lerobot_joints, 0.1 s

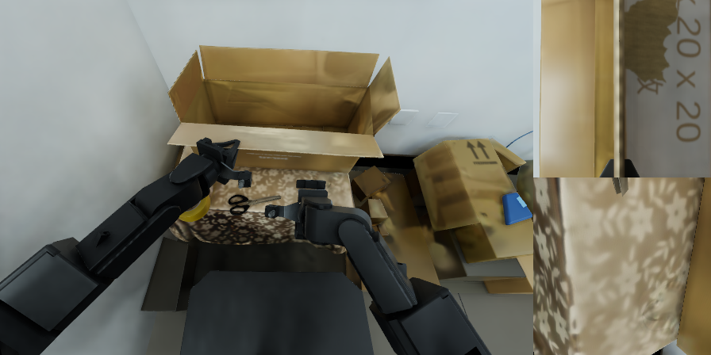R joints 1 7 28 -109 32 57 64, 434 -70 118, 55 0 -84, 84 -2 55, 94. L joints 9 -32 -37 105 -50 -15 -11, 548 111 229, 84 -49 -24, -26 2 -96, 4. Torso joints 160. Base. Camera 214 26 653, 49 1 -87, 1 -100 -1
{"right_j1.pos": 0.7, "right_j2.pos": 7.4, "right_j3.pos": 27.7, "right_j4.pos": -109.1, "right_j5.pos": 31.8, "right_j6.pos": 56.5, "right_j7.pos": 63.9, "right_grip.pos": 94, "left_j1.pos": 9.4, "left_j2.pos": -32.4, "left_j3.pos": -36.6, "left_j4.pos": 105.3, "left_j5.pos": -49.5, "left_j6.pos": -14.8, "left_j7.pos": -10.6, "left_grip.pos": 4, "t1.pos": 160.0, "forward.pos": 0.0, "left.pos": 0.0, "turn_left.pos": 0.0}

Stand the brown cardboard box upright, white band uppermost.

{"right_j1.pos": 0.7, "right_j2.pos": 7.4, "right_j3.pos": 27.7, "right_j4.pos": -109.1, "right_j5.pos": 31.8, "right_j6.pos": 56.6, "right_j7.pos": 63.9, "right_grip.pos": 95, "left_j1.pos": 9.4, "left_j2.pos": -32.4, "left_j3.pos": -36.6, "left_j4.pos": 105.3, "left_j5.pos": -49.5, "left_j6.pos": -14.9, "left_j7.pos": -10.6, "left_grip.pos": 0, "t1.pos": 160.0, "forward.pos": 0.0, "left.pos": 0.0, "turn_left.pos": 0.0}
